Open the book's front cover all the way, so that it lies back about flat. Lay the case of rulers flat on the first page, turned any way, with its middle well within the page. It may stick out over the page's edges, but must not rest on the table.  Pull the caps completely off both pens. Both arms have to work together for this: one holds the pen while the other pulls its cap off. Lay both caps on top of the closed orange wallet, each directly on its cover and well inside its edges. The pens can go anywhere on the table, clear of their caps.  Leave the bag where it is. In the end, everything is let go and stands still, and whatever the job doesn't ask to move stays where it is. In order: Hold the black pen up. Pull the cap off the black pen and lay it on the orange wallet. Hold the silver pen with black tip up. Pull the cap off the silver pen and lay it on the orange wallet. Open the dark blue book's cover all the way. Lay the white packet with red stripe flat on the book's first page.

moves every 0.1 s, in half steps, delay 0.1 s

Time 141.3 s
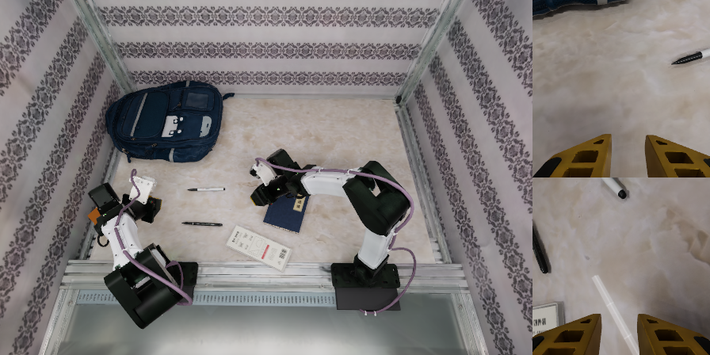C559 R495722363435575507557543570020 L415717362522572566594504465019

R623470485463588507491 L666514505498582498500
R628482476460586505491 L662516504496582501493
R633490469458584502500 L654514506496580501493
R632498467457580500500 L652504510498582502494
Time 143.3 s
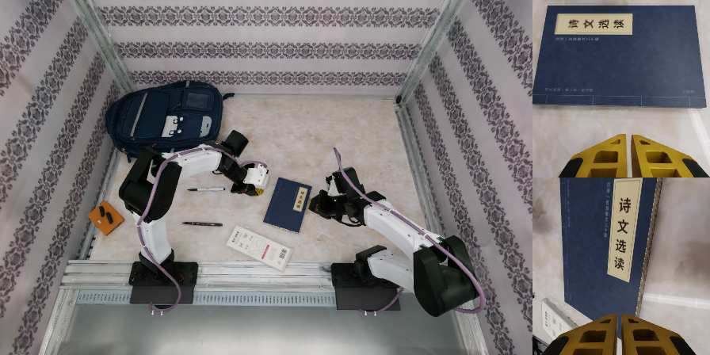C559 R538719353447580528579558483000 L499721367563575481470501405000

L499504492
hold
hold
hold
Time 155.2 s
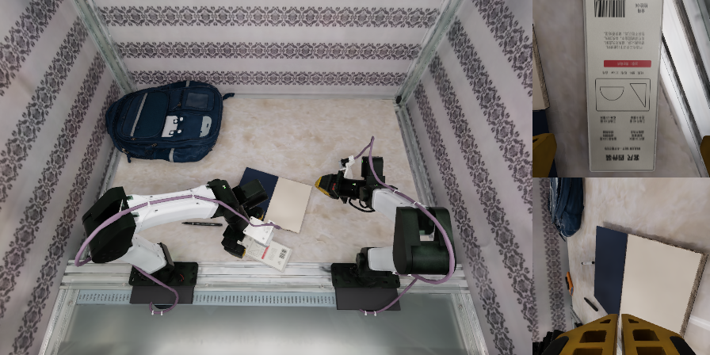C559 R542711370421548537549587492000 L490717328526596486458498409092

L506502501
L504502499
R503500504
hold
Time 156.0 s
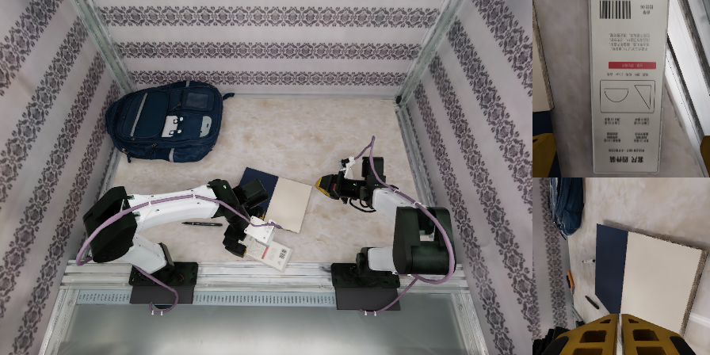C559 R542711369420548536549587491000 L491717328526596487458499409092

L531536500503498493500
L559572501505496485500
L548588493504496491500
L518584486500498500500
L503556493
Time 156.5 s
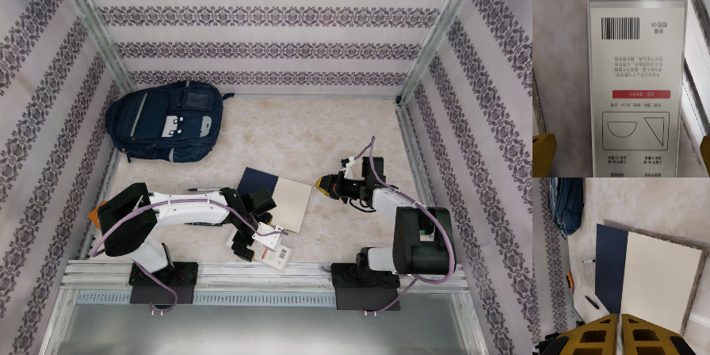C559 R542711369420548536549587491000 L497727327528595487458500409092

L497542496500498500500
L489536496
L485532495499498504500
L480530493499498506500
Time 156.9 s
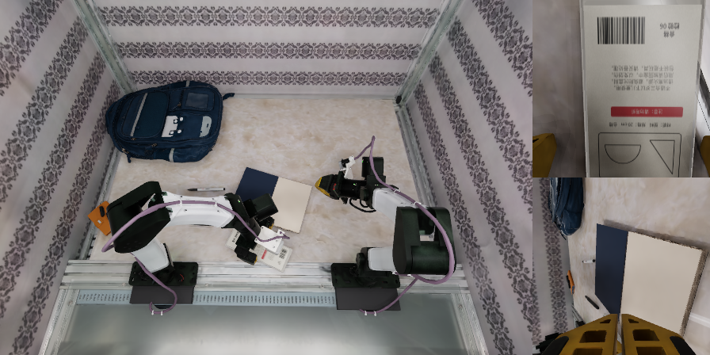C559 R542711369420548536549587491000 L499732326529595487458501409092

L478528492497498507500
L478524492498498509500
L478524492498498509500
L478524492498498509500
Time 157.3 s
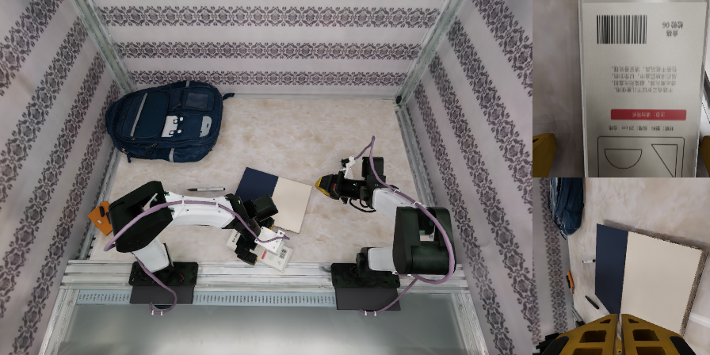C559 R542711369420548536549587491000 L499733326530595487458501409092

L478524492498498509500
L478524492498498509500
L478522492498500509500
L478524492498500509500
L478522492498500509500
L478506492499498506500
L478488492497498507500
L476488492498498509500
L480488493499498506500
L480490493499498506500
L481490495
L481490495
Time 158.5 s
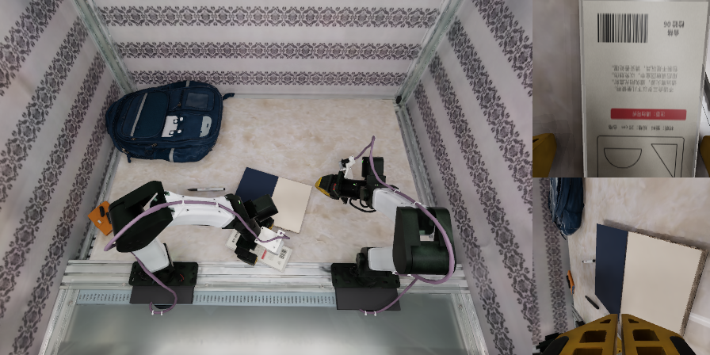C559 R542711369420548536549587491000 L498733326529595487459500409092

L483488495
L485490497
L494490499
L500494500
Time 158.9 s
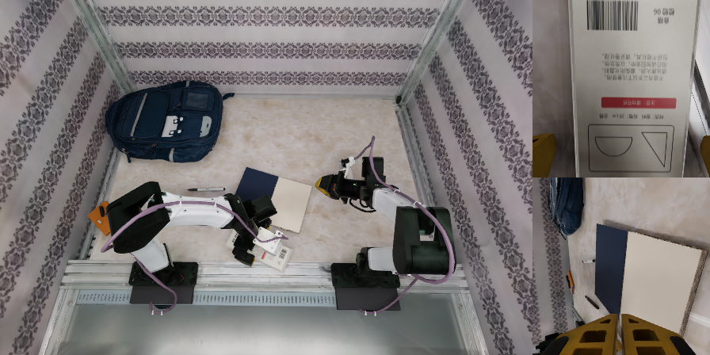C559 R542711369420548536549587491000 L496732326526596487459499409092

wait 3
L502506502502500498500
L502512502501500496500
L502518502
L502522500
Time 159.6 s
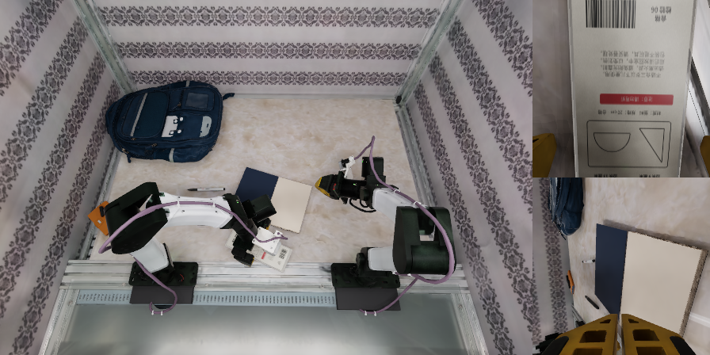C559 R542711369420548536549587491000 L495732325526596487459498409092

L502522502
L502526500500500498500
L500524500
L502520502
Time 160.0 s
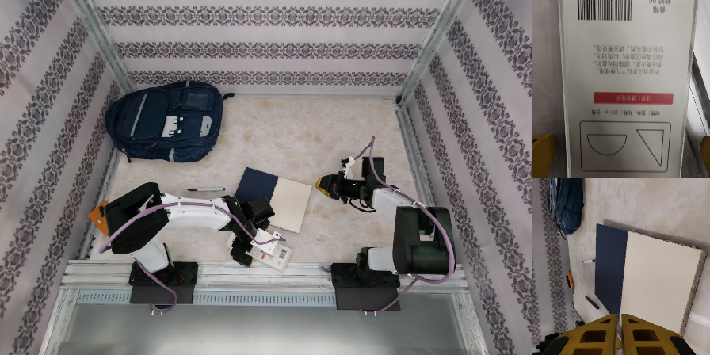C559 R542711369420548536549587491000 L495733325527595487459499409092

L502518500
L500518500
L500518500
L500518500
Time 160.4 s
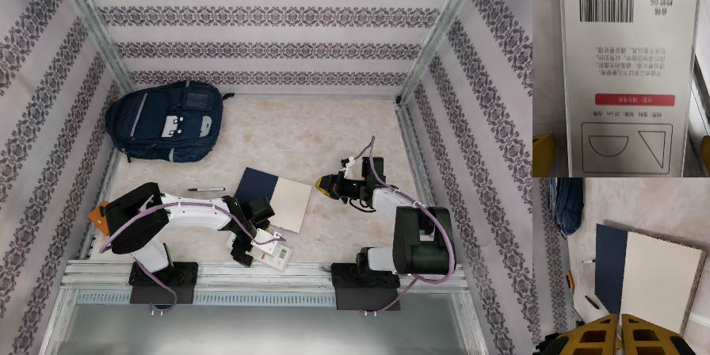C559 R542711369420548536549587491000 L495734325527595487459500409092

L500516500
L500512498
L500506500
L500506500
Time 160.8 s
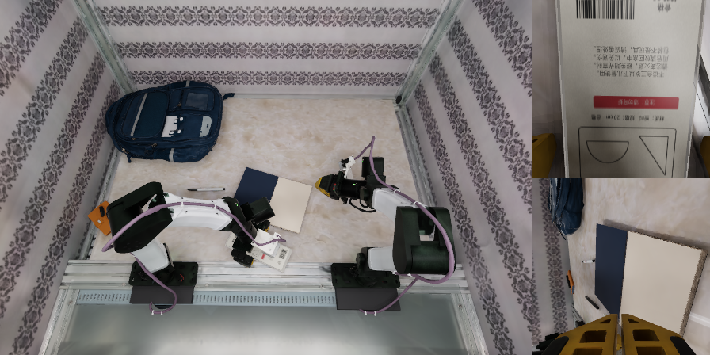C559 R542711369420548536549587491000 L495735325527595487459499409092

L500506500
L500502500498500500492
L502498500500500500492
L500498500500502502482
L500498500500500502487
L498498500500500502493
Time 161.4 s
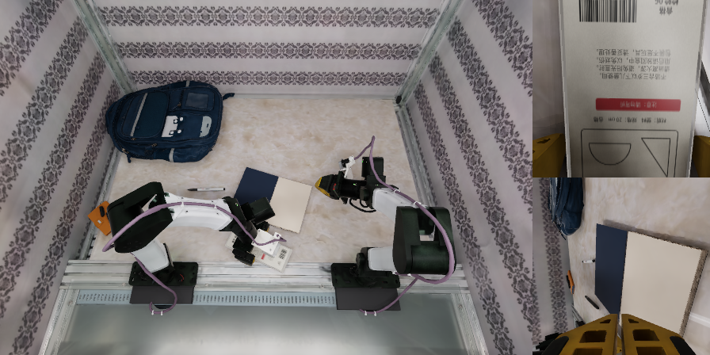C559 R542711369420548536549587491000 L496735325528595487459499409079

L498498500500500502494
L498498500500500502494
L498498500500500502495
L498498500500500502505
hold
L500480502
L500464502
L500452502
L502442502
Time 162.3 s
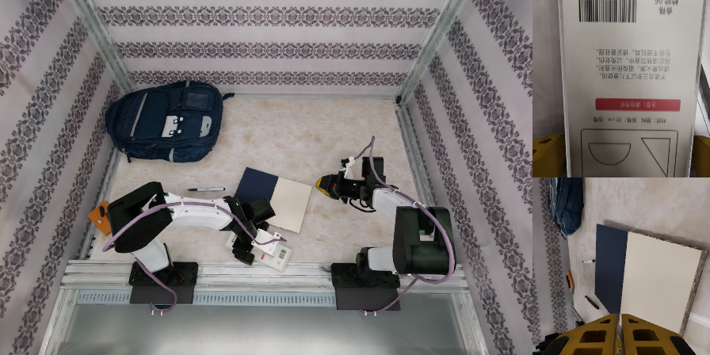C559 R542711370420548536549587491000 L495734325526596486459498409078

L507426507501496496500
L512414512503490495500
L526426542503446495500
L535446569501404496500
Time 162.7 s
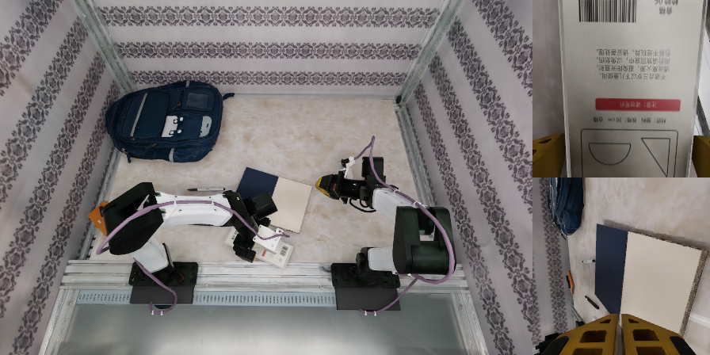C559 R542711370420548536549587491000 L497727326526596487462498407078

L538466582502386498500
L541474588502384498500
L541482590502386498500
L541486590503388495500
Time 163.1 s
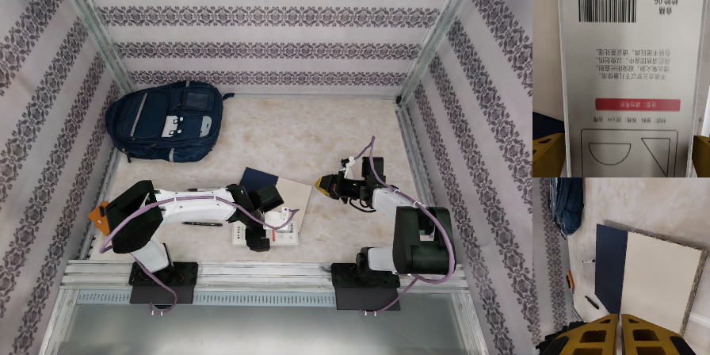C559 R542711370420548536549587491000 L502724335527596500509498400078

L540484592505390495500
L542482592507390495500
L538480593507390497500
L531482588506390499500
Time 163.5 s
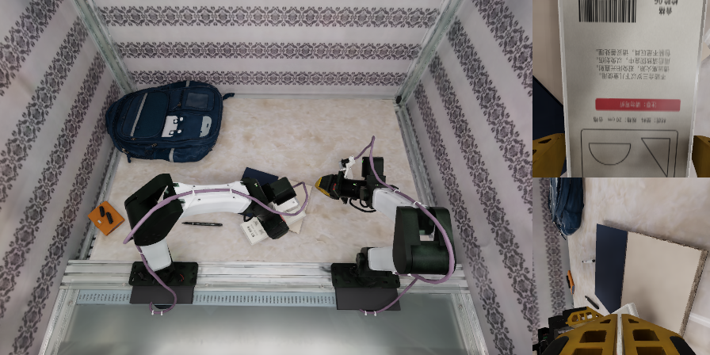C559 R542711370420548536549587491000 L509724346523596514557498418078

L530484586506394499500
L533484587508398499500
L535500577507422497500
L533516567509442494500
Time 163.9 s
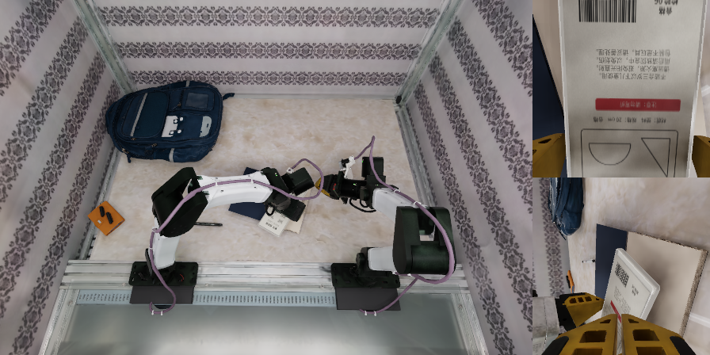C559 R542711370420548536549587491000 L518723358515596524588498453078

L512534544507468497500
L504540530506484499500
L496528521506492501500
L491522518506494501500
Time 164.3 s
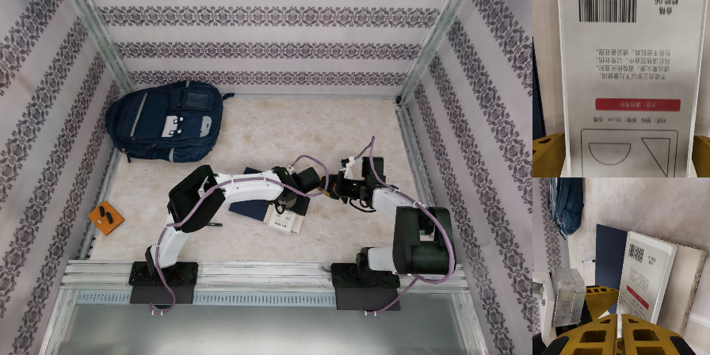C559 R542711370420548536549587491000 L521730362511596525594498467078

L489516516505496503500
L491510518506496501500
L493504518506496501500
L493502518506496501500
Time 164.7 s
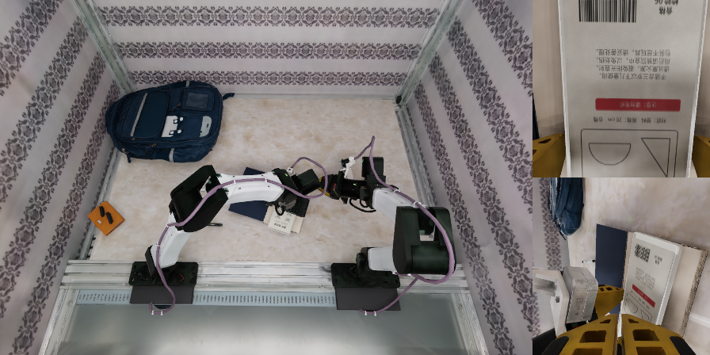C559 R542711370420548536549587491000 L520732362510596525594498467078

L491502518506496501500
L491502518506496501500
L493502516506496501500
L496500511
